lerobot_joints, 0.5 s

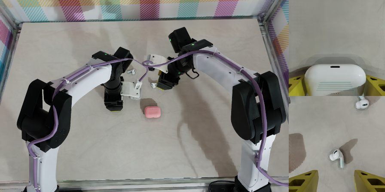R joints 22 122 94 -44 -24 -51, 411 -67 63, 10 48 -87, 98 -22 -1, 40. L joints -30 125 94 -59 0 61, 356 103 15, -1 1 -100, -100 0 1, 60. Camera -6 2 812, 42 -1 -91, -3 -100 -1
{"right_j1.pos": 21.9, "right_j2.pos": 121.9, "right_j3.pos": 93.5, "right_j4.pos": -44.3, "right_j5.pos": -24.3, "right_j6.pos": -51.3, "right_grip.pos": 43, "left_j1.pos": -29.8, "left_j2.pos": 125.2, "left_j3.pos": 93.8, "left_j4.pos": -58.9, "left_j5.pos": -0.3, "left_j6.pos": 60.6, "left_grip.pos": 64}

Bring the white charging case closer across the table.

{"right_j1.pos": 21.6, "right_j2.pos": 121.8, "right_j3.pos": 94.2, "right_j4.pos": -45.2, "right_j5.pos": -24.6, "right_j6.pos": -52.4, "right_grip.pos": 43, "left_j1.pos": -29.8, "left_j2.pos": 125.2, "left_j3.pos": 93.8, "left_j4.pos": -58.8, "left_j5.pos": -0.5, "left_j6.pos": 60.4, "left_grip.pos": 57}
